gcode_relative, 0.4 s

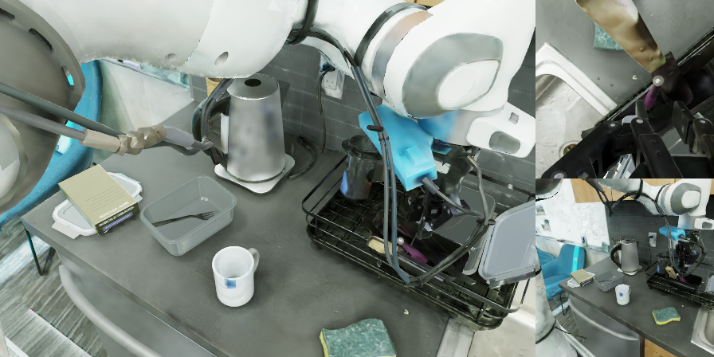R 500 -313 228, -4 0 -100, 74 67 -3, 31. Camera 14 -340 695, 64 38 -66, 51 -86 0

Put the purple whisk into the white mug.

G91 G1 X-0.2 Y0.8 Z-34.0 A-0.2 B-1.0 C-1.7 S26.2
